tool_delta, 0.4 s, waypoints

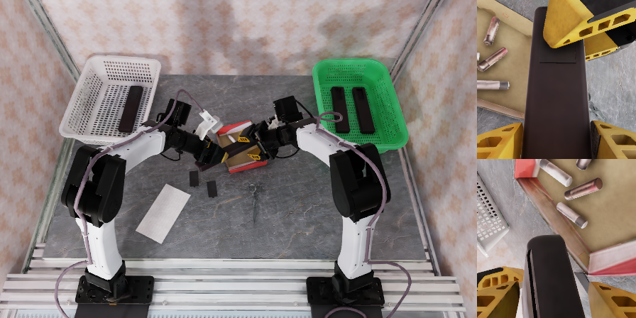R 23 890 544, -74 65 15, 53 71 -46, 45. L -46 879 514, 78 62 6, 47 -52 -72, 47. Camera 981, 0 87 49, 100 0 0

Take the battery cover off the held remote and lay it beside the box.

R527555488485509512499 L509501497499503503454
